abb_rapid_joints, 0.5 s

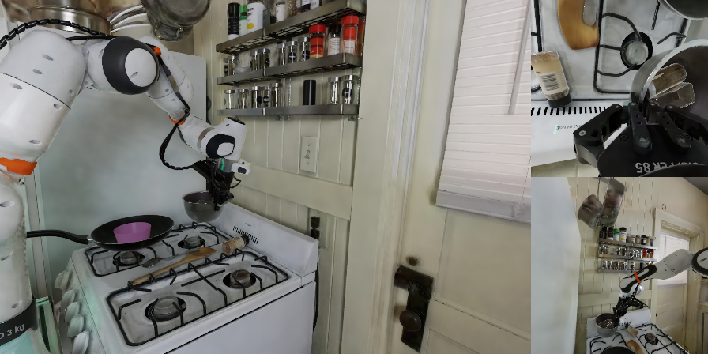R joints 9 29 14 -100 15 132 3, 616 300 155, -3 32 -95, -12 94 32, 10. Camera 67 -626 475, 64 75 -18, 76 -65 3
MoveAbsJ [8.9,29.2,13.6,-100.4,15.0,132.2,2.6], vmax, fine, tool0;
g_MoveTo 9.9;

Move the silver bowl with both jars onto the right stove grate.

MoveAbsJ [8.1,26.8,14.3,-101.6,17.3,129.6,0.5], vmax, fine, tool0;
g_MoveTo 0.0;
